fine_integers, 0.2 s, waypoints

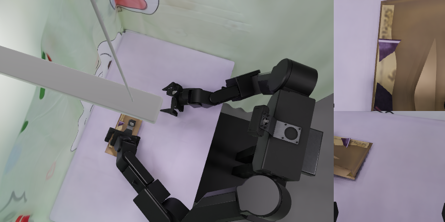R 428 -89 110, 84 18 -51, 21 -98 0, 96. L 567 112 55, 43 -40 -81, -90 -6 -44, 99. Camera 299 258 1334, 8 -24 -97, -95 -32 0
42847,-8943,11011,-26215,-2788,-14982,9596,56694,11210,5460,-20588,21292,-9522,9927

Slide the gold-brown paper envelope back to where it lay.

42854,-8934,10998,-26216,-2790,-14975,9668,55864,11245,4888,-20778,21440,-9334,9941
